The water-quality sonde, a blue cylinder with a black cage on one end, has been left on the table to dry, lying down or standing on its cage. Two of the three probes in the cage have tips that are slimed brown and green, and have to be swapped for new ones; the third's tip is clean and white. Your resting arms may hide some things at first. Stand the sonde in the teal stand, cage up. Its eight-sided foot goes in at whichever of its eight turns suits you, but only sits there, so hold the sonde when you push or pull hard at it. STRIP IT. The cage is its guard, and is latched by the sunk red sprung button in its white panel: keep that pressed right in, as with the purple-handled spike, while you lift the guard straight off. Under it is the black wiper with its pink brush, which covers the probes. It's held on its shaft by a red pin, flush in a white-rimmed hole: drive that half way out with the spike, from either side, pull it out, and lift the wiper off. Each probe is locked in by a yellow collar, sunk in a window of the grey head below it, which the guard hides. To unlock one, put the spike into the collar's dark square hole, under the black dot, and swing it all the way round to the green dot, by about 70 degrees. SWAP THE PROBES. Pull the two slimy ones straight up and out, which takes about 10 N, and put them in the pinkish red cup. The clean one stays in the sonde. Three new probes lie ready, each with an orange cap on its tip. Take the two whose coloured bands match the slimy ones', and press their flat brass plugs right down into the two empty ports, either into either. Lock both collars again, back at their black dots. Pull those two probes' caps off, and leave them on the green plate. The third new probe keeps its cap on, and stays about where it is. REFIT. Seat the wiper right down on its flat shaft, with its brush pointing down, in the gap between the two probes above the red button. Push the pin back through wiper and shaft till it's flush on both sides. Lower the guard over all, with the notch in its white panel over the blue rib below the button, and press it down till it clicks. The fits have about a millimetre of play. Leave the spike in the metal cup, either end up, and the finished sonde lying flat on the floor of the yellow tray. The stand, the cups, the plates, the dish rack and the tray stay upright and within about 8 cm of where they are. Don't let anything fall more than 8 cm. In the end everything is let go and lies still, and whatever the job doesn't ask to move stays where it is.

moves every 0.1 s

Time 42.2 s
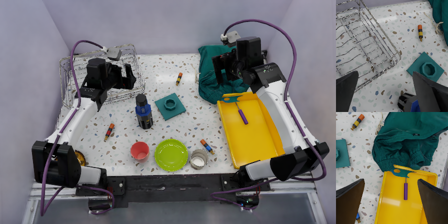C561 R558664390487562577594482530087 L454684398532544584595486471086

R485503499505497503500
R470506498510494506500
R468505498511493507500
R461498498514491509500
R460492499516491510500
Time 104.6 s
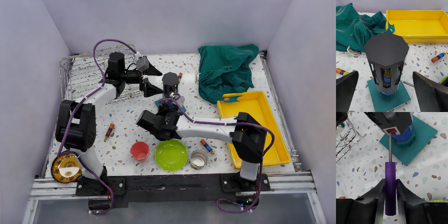C561 R494708366507553585589535471017 L494687392599511510510499401086

R502507503
R502508501
R501509498497498498490
R501509496497498498490
R502509496497499498490
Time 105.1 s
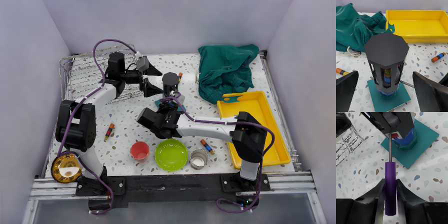C561 R494707367507552585589536471017 L494687392599511510510499401086

R501509496497499498490
R502509496497499498490
R502509496497499498490
R502508497498499498490
R502507497
R502505498
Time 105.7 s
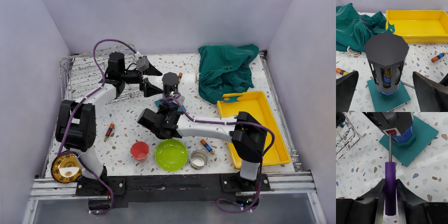C561 R495709367506554584589535472017 L494687392599511510510499401086

R501503499
R501502500
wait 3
R500501502
R500501504
R502500507
R503500509501501500490
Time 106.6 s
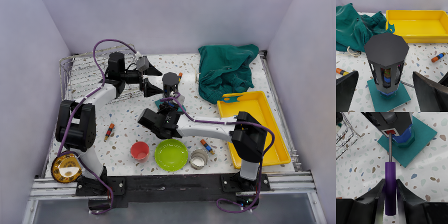C561 R495709367506554584590533472017 L494687392599511510510499401086

R502500508
R501498508
R502498509502502501490
R504498511502502501490
R505498513502503501490
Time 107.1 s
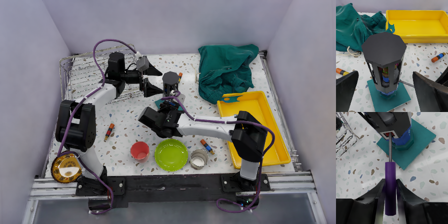C561 R496709368507554584590532472017 L494687392599511510510499401086

R504498511502503502490
R504498510502503502490
R503498508502503501490
R503498508502503501490
R504498508502502501490
R504498508502502501490
R503498508502502501490
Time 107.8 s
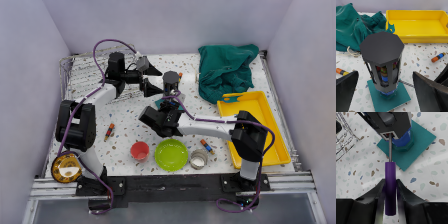C561 R496709369507553584590532472017 L494687392599511510510499401086

R503498507502502501490
R503497507502502501490
R503497506502502501490
R503497506502502501490 L509499504500499500500
R503496506502502501490 L517499508500498500500
R503496506502502501490 L517499507
R503496506502502501490 L520499506
